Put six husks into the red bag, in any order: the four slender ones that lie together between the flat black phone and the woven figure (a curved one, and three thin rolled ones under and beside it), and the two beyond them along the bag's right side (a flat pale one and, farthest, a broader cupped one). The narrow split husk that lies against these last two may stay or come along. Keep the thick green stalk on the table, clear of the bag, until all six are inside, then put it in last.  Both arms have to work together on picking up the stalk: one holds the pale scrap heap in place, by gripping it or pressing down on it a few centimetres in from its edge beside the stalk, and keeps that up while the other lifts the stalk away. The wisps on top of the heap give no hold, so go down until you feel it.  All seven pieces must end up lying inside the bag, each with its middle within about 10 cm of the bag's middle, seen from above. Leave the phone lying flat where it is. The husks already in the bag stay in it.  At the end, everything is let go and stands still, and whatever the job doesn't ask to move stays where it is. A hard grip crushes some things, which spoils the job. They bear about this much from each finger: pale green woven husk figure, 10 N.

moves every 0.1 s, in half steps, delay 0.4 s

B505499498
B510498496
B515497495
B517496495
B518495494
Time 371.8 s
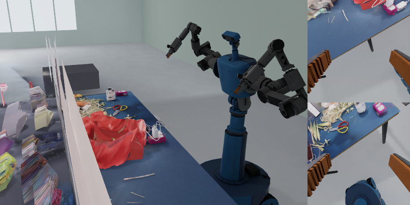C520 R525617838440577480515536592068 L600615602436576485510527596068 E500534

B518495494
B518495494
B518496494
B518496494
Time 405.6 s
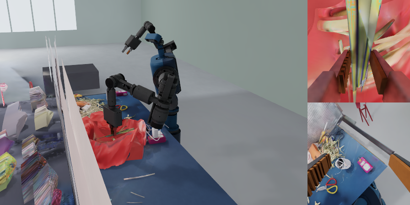C520 R438617880437577499542536583068 L442685627501600501559500419021 E530558

L502510501
L500510500
L500506500497500501514
L500502500497500501509
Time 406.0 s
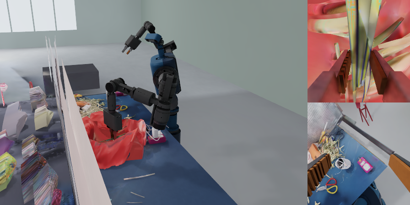C520 R438617880437577499542536583068 L442690627501600501559500419021 E530558

hold
hold
hold
hold
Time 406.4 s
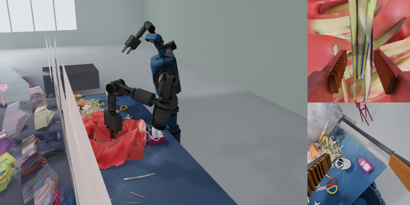C520 R438617880437577499542536583068 L442691627500600500559500419032 E530558

hold
L502476501
L501452503
L502432524501502498500
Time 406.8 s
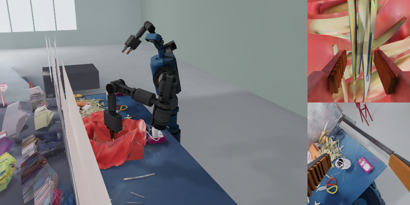C520 R438617880437577499542536583068 L442691627500600500559500419031 E530558

L503416543502506501500
L504426562500508500500
L505436576500508500500
L507440582500508500500
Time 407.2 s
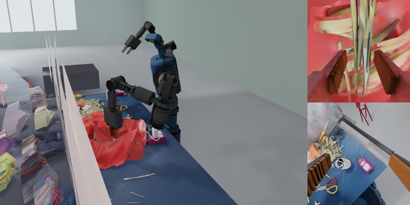C520 R438617880437577499542536583068 L442683629500600500558500419031 E530558

L507442582500508500500
L507442585500510500500
L508444583500508500500
L508442583500508500500
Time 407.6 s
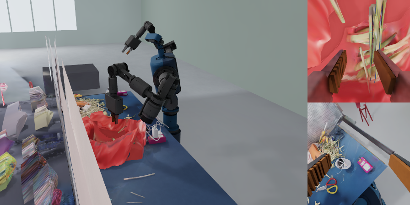C520 R438617880437577499542536583068 L443668645500600501555500416031 E530558

L507440585499510502500
L508448576497508501500
L507456566498506499500
L503476536
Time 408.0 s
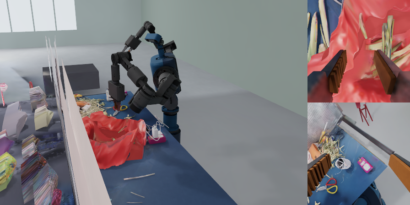C520 R438617880437577499542536583068 L445655663500600501550501413031 E530558

L500496509
hold
hold
hold
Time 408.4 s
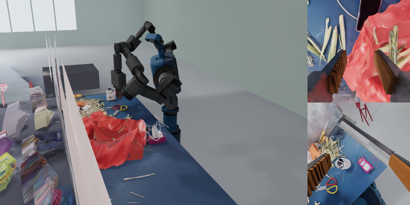C520 R438617880437577499542536583068 L446646676500600500546500411031 E530558

L496514503
L486552513496496500500
L476598526493494501500
L480630539493496501500
L495650554
L513648562501504498500
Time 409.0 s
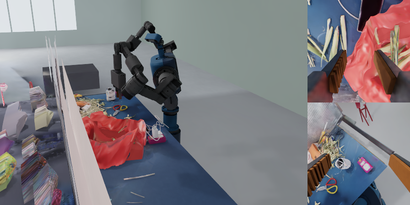C520 R438617880437577499542536583068 L445650677500600499548499412031 E530558

L528628564507506499500
L536596559507506499500
L529558539505506498500
L513522514
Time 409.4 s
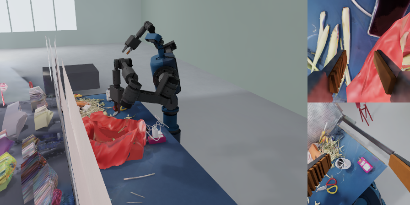C520 R438617880437577499542536583068 L443680687500600496549496413031 E530558

L503506504
hold
hold
hold
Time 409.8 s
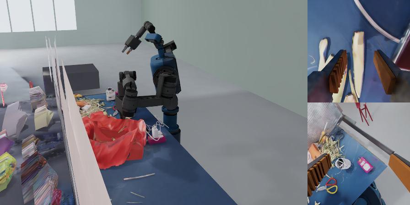C520 R438617880437577499542536583068 L448694696500600500546499411031 E530558

L499512502
L497524501500498500500
L497528501501496498500
L499522502
L499522502
L500526500
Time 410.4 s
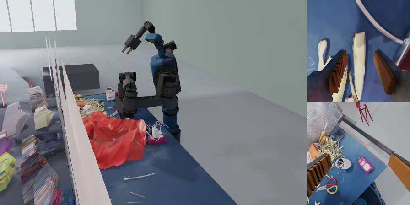C520 R438617880437577499542536583068 L448697696500600500546500411031 E530558

L500518500
L500510500
L500510500
L500506500500500500495
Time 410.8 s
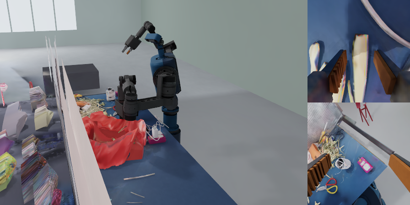C520 R438617880437577499542536583068 L448702696501600500547500412031 E530558

L500502500500500500495
L500500500500500500493
L500500500500500500493
L500500500500500500493
